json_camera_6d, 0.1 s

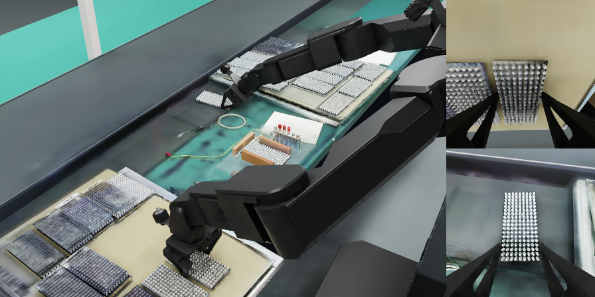R 18 -166 1672, -57 43 70, 46 -54 71, 67. L -63 251 1062, 3 80 60, 61 -49 63, 74. Camera 892, 0 -79 -61
{"right": {"position": [0.018, -0.166, 1.672], "rotation": [-0.682, -0.723, -0.112, 0.457, -0.540, 0.707], "gripper": 0.067}, "left": {"position": [-0.063, 0.251, 1.062], "rotation": [-0.795, -0.343, 0.501, 0.606, -0.491, 0.626], "gripper": 0.074}}

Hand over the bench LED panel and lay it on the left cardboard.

{"right": {"position": [0.018, -0.166, 1.672], "rotation": [-0.682, -0.723, -0.112, 0.457, -0.540, 0.707], "gripper": 0.055}, "left": {"position": [-0.065, 0.219, 1.046], "rotation": [-0.795, -0.351, 0.495, 0.607, -0.492, 0.625], "gripper": 0.100}}
